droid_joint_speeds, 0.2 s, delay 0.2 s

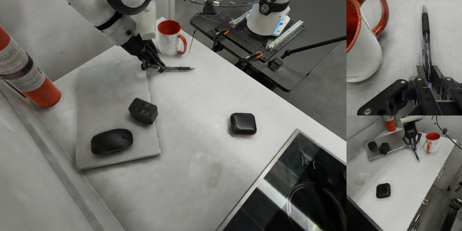R joints -20 44 9 -82 9 95 26, 580 -64 19, -43 37 -83, 65 76 0, 14. Camera 861 312 530, -32 -35 -88, -74 67 0

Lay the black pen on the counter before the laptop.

[0.00, -0.01, 0.00, -0.01, 0.00, 0.00, 0.00, 1.00]
